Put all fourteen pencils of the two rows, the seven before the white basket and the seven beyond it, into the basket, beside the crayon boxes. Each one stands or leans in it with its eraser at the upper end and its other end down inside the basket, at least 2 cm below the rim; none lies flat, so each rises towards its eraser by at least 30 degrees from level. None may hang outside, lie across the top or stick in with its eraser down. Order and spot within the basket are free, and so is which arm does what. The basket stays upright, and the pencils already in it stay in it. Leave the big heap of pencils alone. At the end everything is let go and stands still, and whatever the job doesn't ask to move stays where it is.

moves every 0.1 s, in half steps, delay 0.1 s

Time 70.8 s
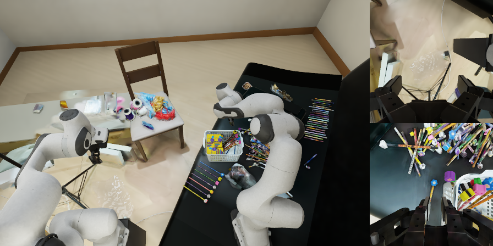C556 R572801451521595479493480402018e587683363 L385738362502600498506498400085e394651245

R518526549474530557500
R514566529476530556500
R510596513478530555500
R504620490483524542500
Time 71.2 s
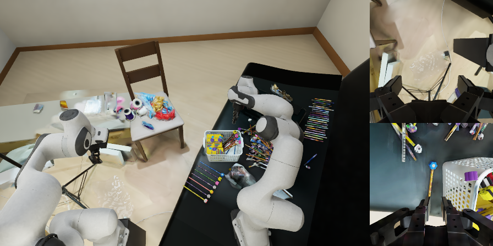C556 R575813457477590463484459410018e597704370 L385738362502600498506498400085e394651245

R501620476485518532500
R493582479492510521500
R495552489497506514500
R502516499
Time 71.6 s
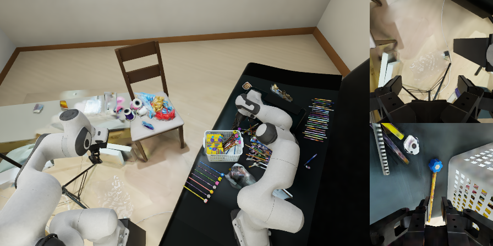C556 R575833452459582459484450415018e601722372 L385738362502600498506498400085e394651245

hold
hold
hold
hold
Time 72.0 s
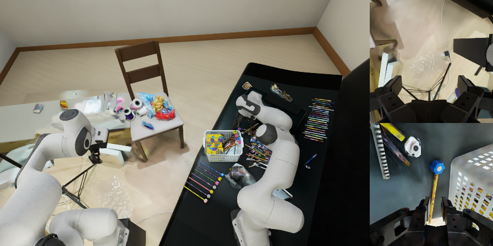C556 R575833452458581460484450415018e602723372 L385738362502600498506498400085e394651245

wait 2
R501514491500502500495
R499528483500502500495
R500542474
R502544473500502500500
R502528484
